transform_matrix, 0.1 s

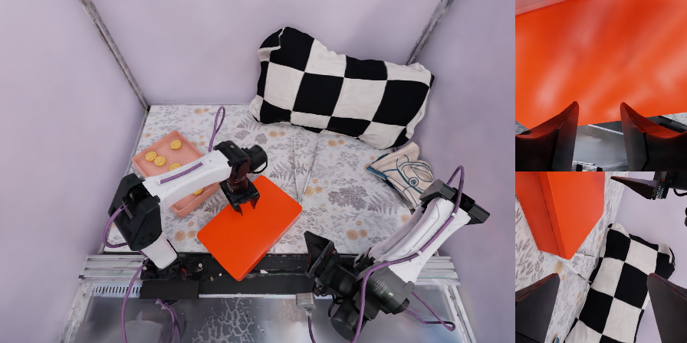R 39 -117 178, 59 71 -37, 25 28 93, 89. L 173 65 125, -1 0 -100, 52 -85 0, 39. Camera -122 12 857, 51 2 -86, 1 -100 -2
right matrix: -0.767 0.247 0.592 0.039 0.642 0.282 0.713 -0.117 0.009 0.927 -0.374 0.178; gripper: 0.089
left matrix: 0.852 0.524 -0.007 0.173 0.524 -0.852 -0.002 0.065 -0.007 -0.002 -1.000 0.125; gripper: 0.039

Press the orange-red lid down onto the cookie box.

left matrix: 0.818 0.575 -0.005 0.206 0.575 -0.818 -0.004 0.113 -0.006 0.001 -1.000 0.143; gripper: 0.061
